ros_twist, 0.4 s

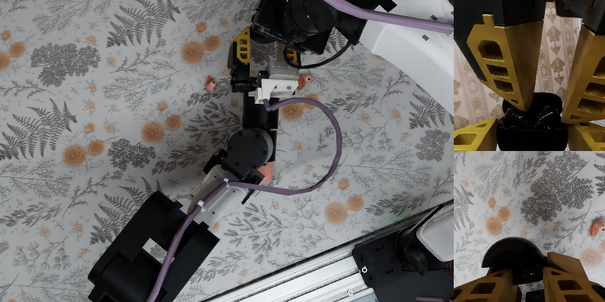R 389 -186 183, 37 6 -93, -59 -76 -28, 22. L 393 -173 159, 87 -39 30, -36 -92 -14, 49. Camera 133 -6 762, 18 -8 -98, -36 -93 1

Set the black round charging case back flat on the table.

right_twist: {linear: {x: 0.003, y: -0.008, z: 0.050}, angular: {x: 0.00, y: 0.00, z: 0.00}}
right_gripper: {position: 0.022}
left_twist: {linear: {x: 0.000, y: 0.000, z: 0.000}, angular: {x: 0.00, y: 0.00, z: 0.00}}
left_gripper: {position: 0.043}
